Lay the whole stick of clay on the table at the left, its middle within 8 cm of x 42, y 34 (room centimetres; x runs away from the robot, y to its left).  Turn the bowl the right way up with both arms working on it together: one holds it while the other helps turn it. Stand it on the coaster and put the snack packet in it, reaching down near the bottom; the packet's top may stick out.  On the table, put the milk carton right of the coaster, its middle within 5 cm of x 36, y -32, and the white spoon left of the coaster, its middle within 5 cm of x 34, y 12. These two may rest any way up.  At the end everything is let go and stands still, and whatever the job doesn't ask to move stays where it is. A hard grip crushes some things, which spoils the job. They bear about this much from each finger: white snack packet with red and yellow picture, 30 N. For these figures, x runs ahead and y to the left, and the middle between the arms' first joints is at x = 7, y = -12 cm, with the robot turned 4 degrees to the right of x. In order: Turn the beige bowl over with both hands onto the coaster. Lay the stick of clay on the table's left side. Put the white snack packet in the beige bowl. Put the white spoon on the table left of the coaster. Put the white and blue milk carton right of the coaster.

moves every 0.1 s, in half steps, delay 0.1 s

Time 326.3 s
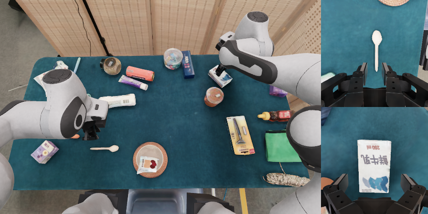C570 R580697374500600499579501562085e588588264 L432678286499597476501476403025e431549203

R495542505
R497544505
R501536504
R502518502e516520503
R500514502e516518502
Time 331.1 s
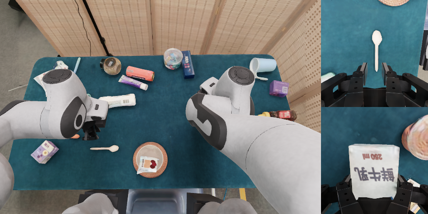C570 R552686308501600500580499561060e542551217 L432678287499597476501476403025e431549203

R477506436
R477508438
R475516437
R475524439
R481538449
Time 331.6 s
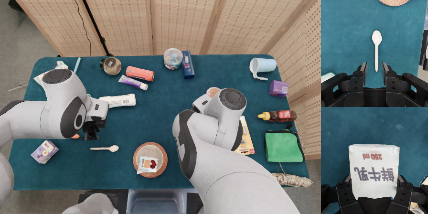C570 R545689292500600500579500561060e529552204 L432678287499597476501476403025e431549203

R485546458
R488554471
R490554479
R496542491
R499532496
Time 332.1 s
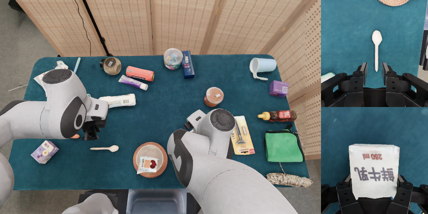C570 R541701283500600500579500561060e534551209 L432678287499597476501476403025e431549203

R500528498
R498526498
R498522500
R500516502
R498514502e487506520
